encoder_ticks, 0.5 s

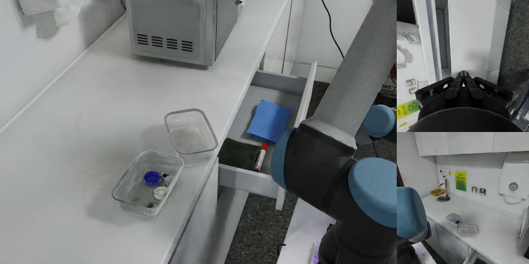R joints -290 -50 132 -140 -40 -40, 190 -415 -83, 84 6 -54, -54 -4 -84, 1. Camera 79 621 786, 30 -71 -64, -92 -39 0
-1255,1485,3554,453,1592,1592,1

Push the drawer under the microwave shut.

-1192,1523,3558,377,1655,1652,0
